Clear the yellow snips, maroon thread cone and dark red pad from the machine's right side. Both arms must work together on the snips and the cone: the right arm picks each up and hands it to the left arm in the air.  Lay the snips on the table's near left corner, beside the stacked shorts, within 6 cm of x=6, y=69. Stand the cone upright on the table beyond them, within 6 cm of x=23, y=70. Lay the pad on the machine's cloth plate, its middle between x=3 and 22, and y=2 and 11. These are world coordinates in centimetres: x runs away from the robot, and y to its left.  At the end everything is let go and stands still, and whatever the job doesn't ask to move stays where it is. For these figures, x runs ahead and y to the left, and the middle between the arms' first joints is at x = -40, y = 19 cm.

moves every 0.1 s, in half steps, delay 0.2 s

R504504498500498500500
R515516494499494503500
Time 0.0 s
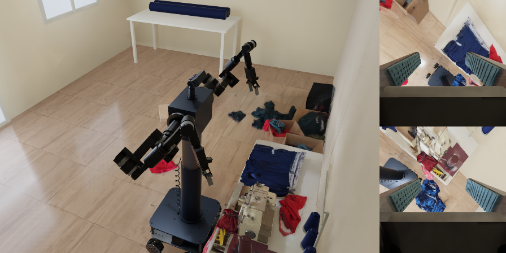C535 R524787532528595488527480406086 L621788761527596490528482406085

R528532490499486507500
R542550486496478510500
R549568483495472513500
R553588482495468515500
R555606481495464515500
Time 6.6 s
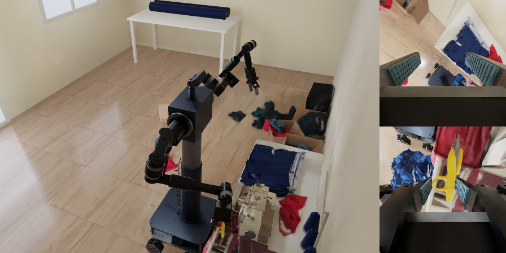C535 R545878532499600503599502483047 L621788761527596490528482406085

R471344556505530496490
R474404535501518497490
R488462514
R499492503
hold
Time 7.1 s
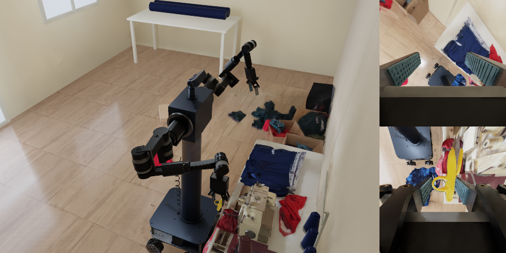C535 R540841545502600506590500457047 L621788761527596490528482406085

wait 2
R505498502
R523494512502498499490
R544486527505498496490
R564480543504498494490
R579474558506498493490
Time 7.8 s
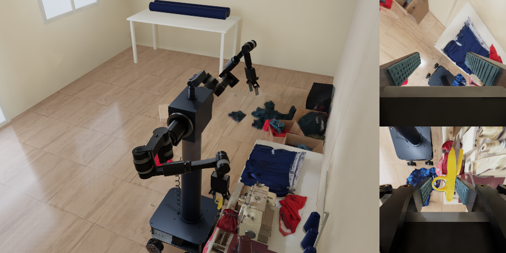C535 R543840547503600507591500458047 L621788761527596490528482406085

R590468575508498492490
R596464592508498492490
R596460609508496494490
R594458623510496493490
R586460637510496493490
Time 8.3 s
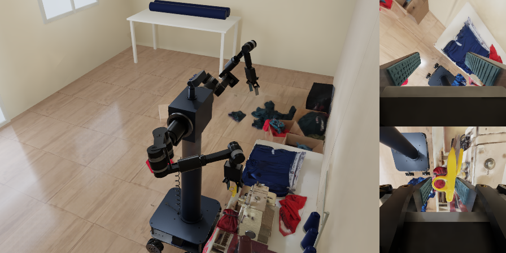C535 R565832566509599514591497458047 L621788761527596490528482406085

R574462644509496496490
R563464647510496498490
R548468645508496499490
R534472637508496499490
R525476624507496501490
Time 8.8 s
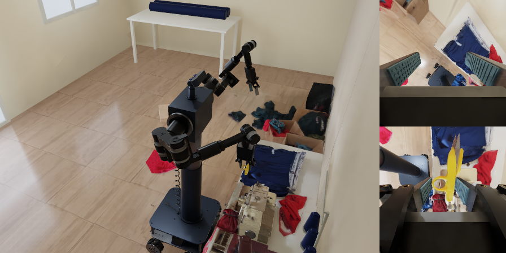C535 R587822605513596524591498459047 L621788761527596490528482406085

R515482602505498502490
R507490577
R504494544502498499490
R502498519
hold
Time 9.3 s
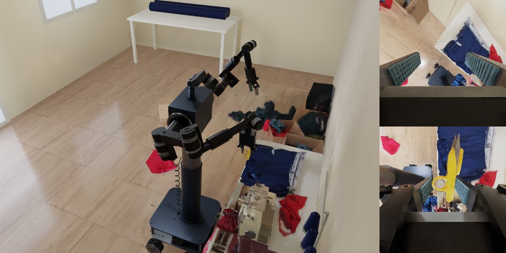C535 R590818628512595528592500461047 L621788761527596490528482406085

hold
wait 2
L503498497
L508496483498496501500
L515492468496492502500
L520488450494490502500
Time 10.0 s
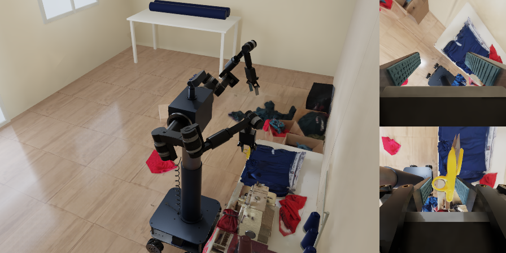C535 R590817629512595528592500461047 L621787761528596490529482406085

L525486431491488504500
L526486413490486507500
L525490396489484509500
L522496378488482512500
L513502362487480514500
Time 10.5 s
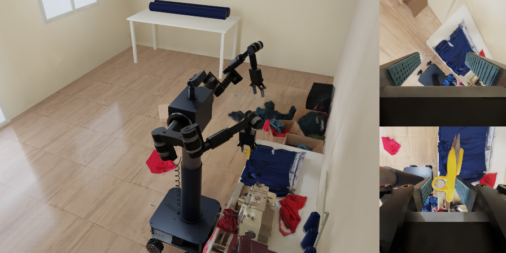C535 R590817629512595528592500461047 L627784743525596486542476412085

L503508349485480517500
L494516337484478520500
L481524332485478521500
L467532329487478525500
L454538330488476527500
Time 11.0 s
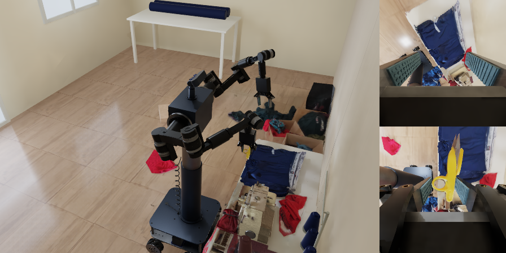C535 R590817629512595528592500461047 L629786705514596476564473428085

L443540335488476529500
L434542345490478528500
L429542358492480527500
L430538376494482527500
L434532396497484523500
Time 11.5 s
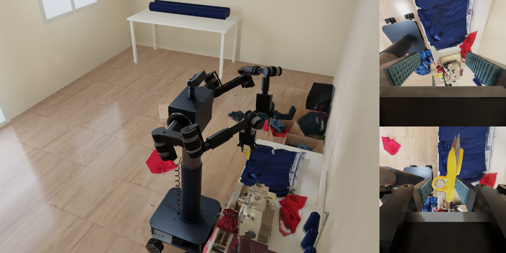C535 R590817629512595528592500461047 L615796662497594467584485449085

L441526418497488519500
L455520441497492514500
L474512465499494509500
L488504488
hold
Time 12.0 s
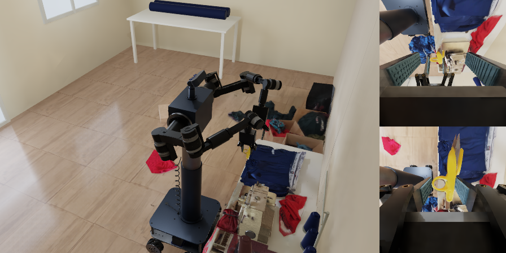C535 R590817629512595528592500461047 L601802640485591463592499460085

hold
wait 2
L498510496500500500494
L495518493500500500494
L495516493500500500488
L498514494500500500488
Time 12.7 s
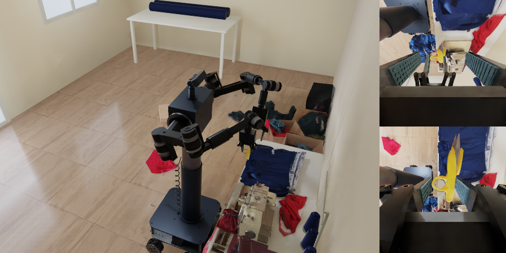C535 R590817629512595528592500461047 L600804639484591462592500461082

L498514494500500500488
L496514495500500500488
L496512495500500500488
L498512494500500500491
L498510496
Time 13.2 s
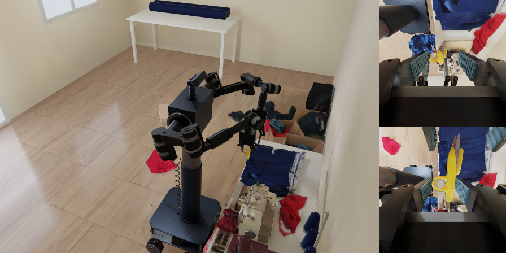C535 R591817629512595528592500461047 L599807637484591462592500461058

L498510496
L498508496
L497508499
L497506499
L499506498
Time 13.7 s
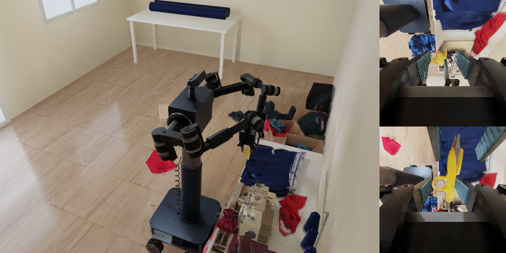C535 R591817629512595528592500461047 L599810636484591462592500461051

L499506498
L499504498
L499504498
L499504498
L499504498
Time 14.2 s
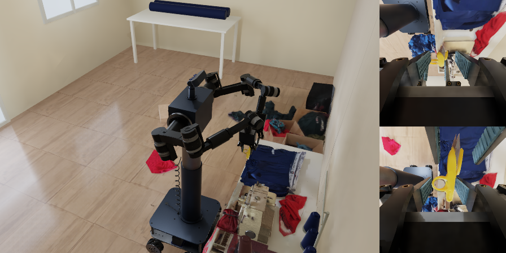C535 R591817629512595528592500461047 L598811636484591462592500461051

L499504498
L499506498
L499506498
L499504498
L499504498
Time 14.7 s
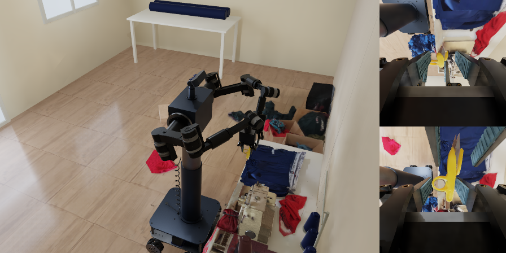C535 R591817629512595528592500461047 L598812636484591462592500461051

L499504498
L499504498
L499502498500500500494
L500500500500500500494
L500500500500500500488
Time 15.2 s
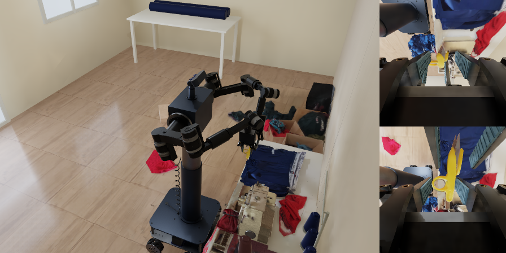C535 R591817629512595528592500461047 L598813635484591462592500461050

L500500500500500500488
L500500500500500500488
L500500500500500500488
L500500500500500500488
L500500500500500500488
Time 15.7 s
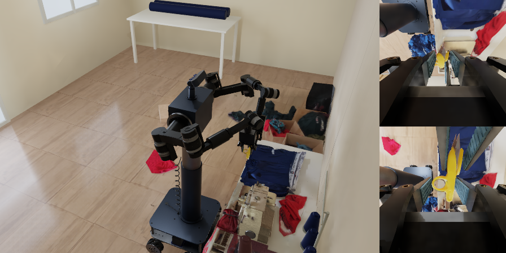C535 R591817629512595528592500461047 L598813635484591462592500461028

L500500500500500500488
L500500500500500500494
L500500500500500500494
L500500500500500500494
L500500500500500500504
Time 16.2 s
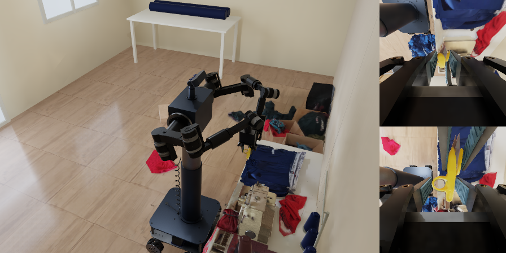C535 R591817629512595528592500461047 L598813635483591462592500461023

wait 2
R499500498500500500538
R500498500500500500538
R498488496500502500531
R497478493500500500513
R498484494
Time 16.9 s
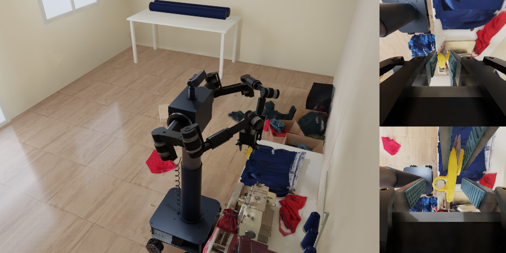C535 R591817629512595528592500461076 L598813635484591462592500461023

R499482494
R497476493
R498482494
R501494497
hold
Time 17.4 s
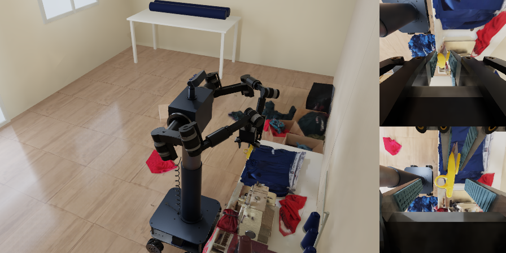C535 R590812628512595529592500462083 L598813635484591462592500461023

hold
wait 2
L502502499498500501500
L505506502495500504500
L512510502489498511500
L519514503484496518500
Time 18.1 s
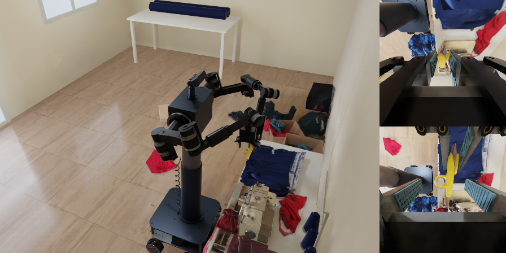C535 R590811627512595529592500461083 L598814635483591462592500461023

L529520507480494519500
L539526514476490521500
L550530520473486524500
L563536530471480523500
L574544542472474521500
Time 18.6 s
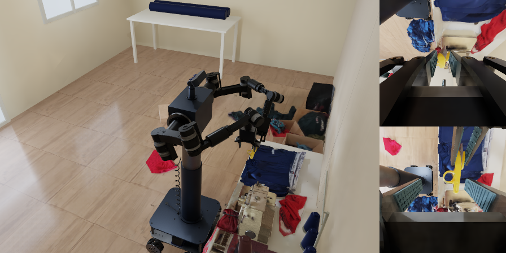C535 R590811627512595529592500461083 L605819637472579445593509465023

L586554559474468520500
L596566577475464517500
L602578598479458513500
L605588619487454510500
L601596642493452505500
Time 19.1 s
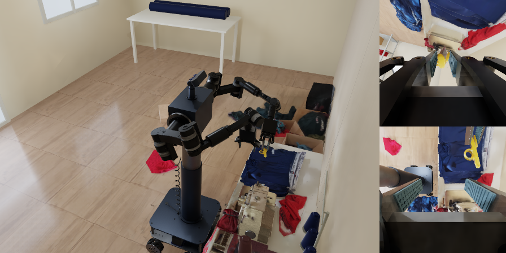C535 R590811627512595529592500461083 L627832651479558421597518486023

L595604662499450503500
L582608678507450501500
L568606691513452499500
L552600700518454497500
L536590702523458497500
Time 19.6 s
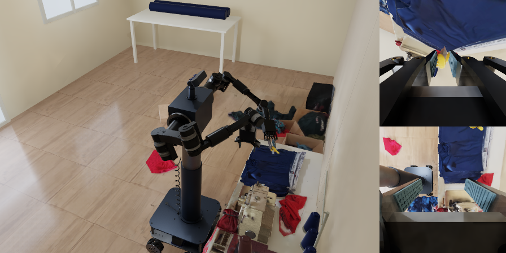C535 R590811627512595529592500461083 L651858691513556418594519528023

L522578695524464496500
L509564679525468498500
L499548657523474499500
L496534628521480498500
L495524596515486500500
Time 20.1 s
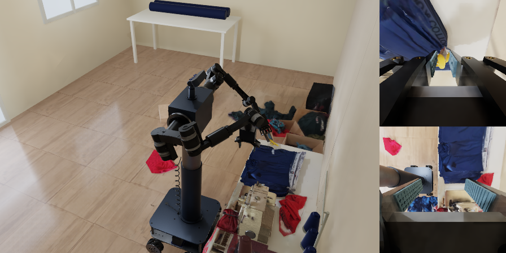C535 R590811627512595529592500461083 L658878740540570440580506560023

L495514554509492501500
L497504523
L498500505
hold
hold
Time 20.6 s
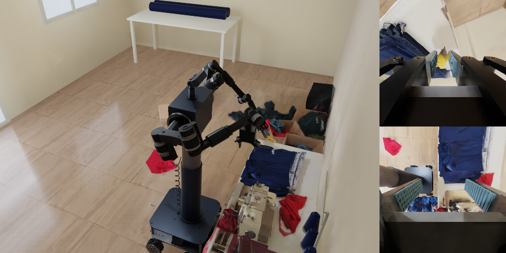C535 R590811627512595529592500461083 L657883757545575451574500567023

hold
L500506500
L500510500
L500518500
L501524502
L498526501
L500526500
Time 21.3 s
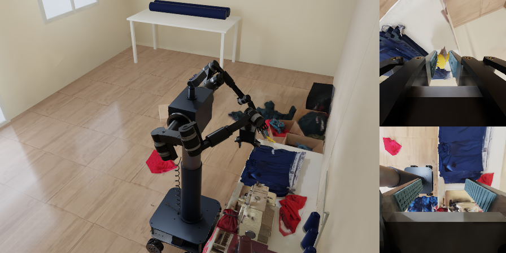C535 R590811627512595529592500461083 L657885757545575451574500567023

L500526500
L499524498
L500520500
L500518500
L500514500
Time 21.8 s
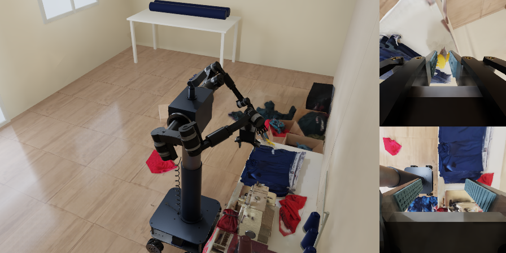C535 R590811627512595529592500461083 L657892757545575451574500567023

L498510501
L498504501500500500522
L500502500500500500521
L500500500500500500517
L500500500500500500505
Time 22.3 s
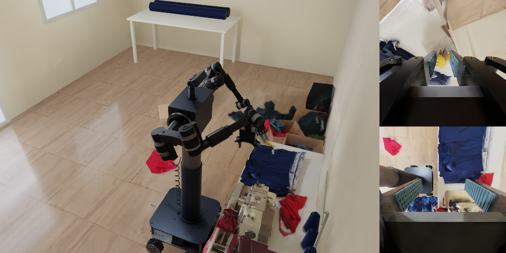C535 R590811627512595529592500461083 L656894757545575450574500567033

hold
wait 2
L499488503
L497476503
L499482503
L499482503
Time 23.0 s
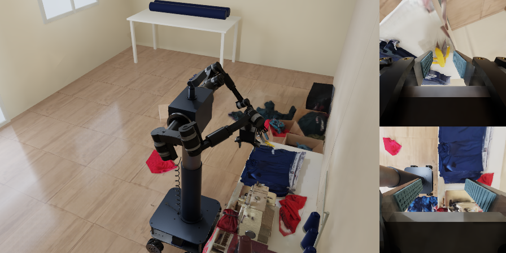C535 R590811627512595529592500461083 L656893757545575451574500567042

L497476503
L499482503
L499482503500500500540
L496476502500500500540
L499482503501502497532
